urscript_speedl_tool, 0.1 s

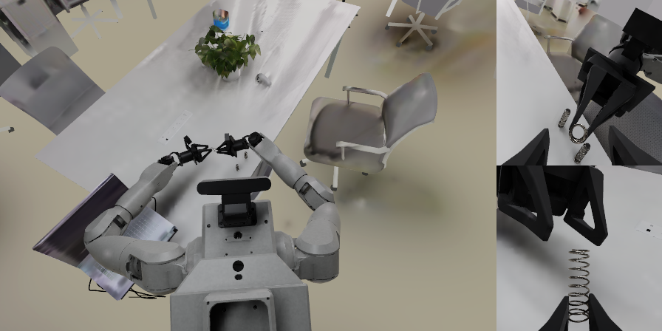R -176 1180 742, -94 33 -8, -9 -3 100, 15. L -228 1147 732, 88 12 47, 47 -38 -80, 46. Camera 1362, -1 88 48, 100 2 0

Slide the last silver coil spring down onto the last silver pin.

speedl(in_tool([0.000, 0.000, 0.000, 0.00, 0.00, 0.00]), a=5) # right
rq_move(234) # right
speedl(in_tool([0.000, 0.000, 0.000, -0.07, 0.01, -0.04]), a=5) # left
rq_move(122) # left
